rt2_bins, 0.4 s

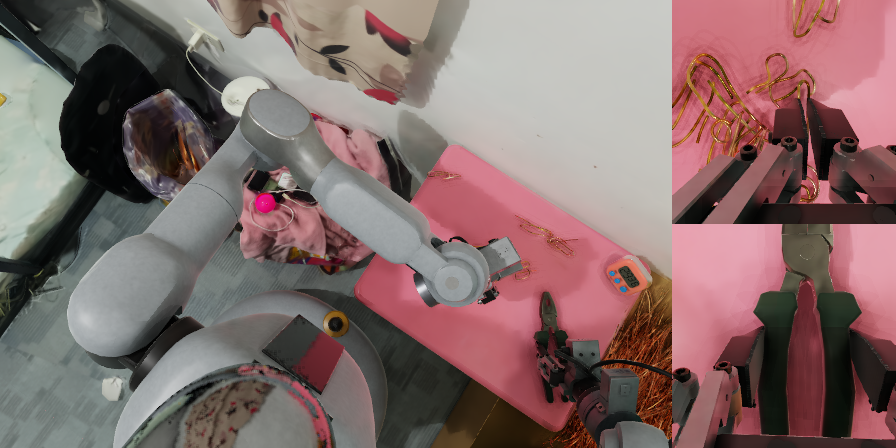R 350 -368 649, 37 29 -88, 61 -79 0, 52. L 382 -200 649, 27 -35 -90, -50 -85 17, 7. Camera 154 7 1669, 14 10 -98, 58 -81 0

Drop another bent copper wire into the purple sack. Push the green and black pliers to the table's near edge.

0 127 128 133 128 127 128 224 128 128 128 128 127 128 255
